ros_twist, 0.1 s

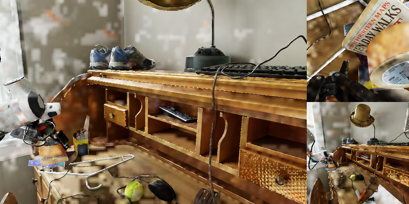R 677 192 88, 46 8 -88, -16 99 0, 83. Camera 236 -655 453, 78 59 -18, 61 -80 1

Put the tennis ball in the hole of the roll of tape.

twist: {linear: {x: -0.036, y: -0.004, z: 0.117}, angular: {x: 0.00, y: 0.00, z: 0.00}}
gripper: {position: 0.084}
